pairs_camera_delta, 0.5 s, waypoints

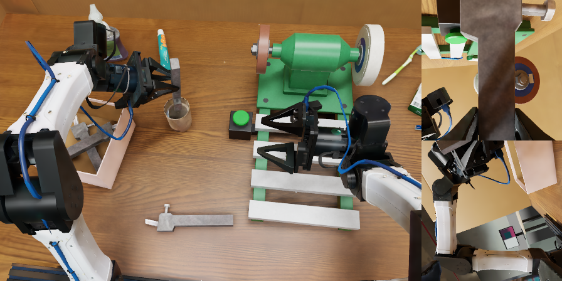R 103 -6 693, -99 -8 15, 5 70 71, 75. L -84 -127 791, 86 -1 52, -20 -93 31, 25. Camera 846, -6 -42 -91

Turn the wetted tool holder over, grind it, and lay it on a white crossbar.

R: rotation rx=-0.1 ry=+0.0 rz=+0.0 grip=-1 | L: position x=+0 y=+10 z=+9 rotation rx=-1.9 ry=-0.7 rz=-0.2 grip=-25
